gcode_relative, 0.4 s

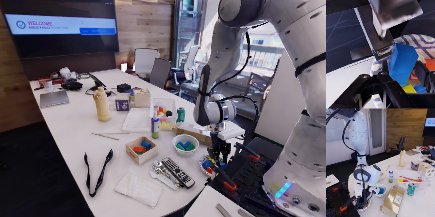R 256 -82 53, -43 16 -89, 28 96 3, 45. Camera 33 536 657, 65 -61 -46, -67 -74 2

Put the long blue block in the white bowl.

G91 G1 X0.0 Y0.3 Z-0.1 A0.0 B0.1 C0.0 S0.0
